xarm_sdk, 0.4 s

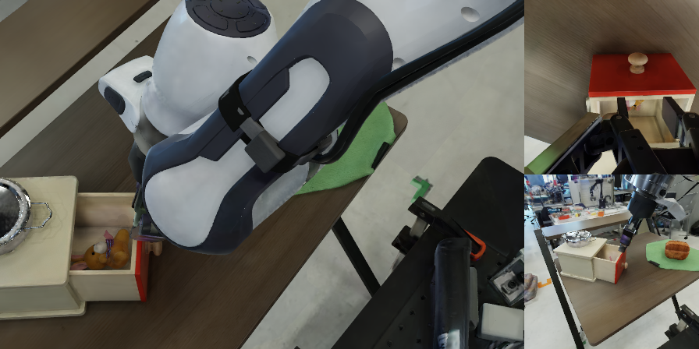R 593 154 123, 23 26 -94, -70 71 3, 38. Camera 236 332 816, 35 -39 -85, -74 -67 0
arm.set_servo_cartesian([592.8, 153.9, 122.6, 178.4, 20.0, -135.8])
arm.set_gripper_position(367)

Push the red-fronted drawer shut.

arm.set_servo_cartesian([578.8, 144.1, 71.5, 180.1, 34.5, -135.2])
arm.set_gripper_position(404)
